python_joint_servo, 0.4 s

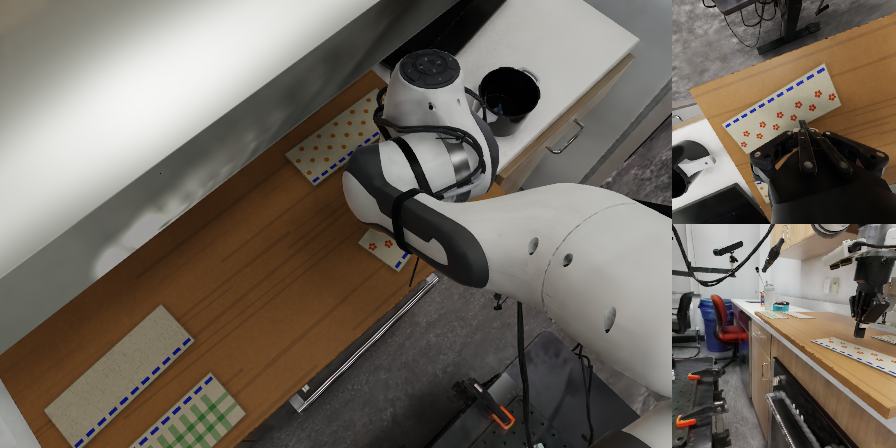R joints -9 11 -12 -120 4 129 -3, 530 -189 85, -2 3 -100, 34 94 2, 0. Camera 325 141 907, 28 -26 -93, -68 -73 0
arm.servo_j([-0.149, 0.184, -0.206, -2.101, 0.073, 2.255, -0.045])
arm.gripper.move(0.000)

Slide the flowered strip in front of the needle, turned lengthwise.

arm.servo_j([-0.147, 0.128, -0.216, -2.184, 0.033, 2.309, -0.073])
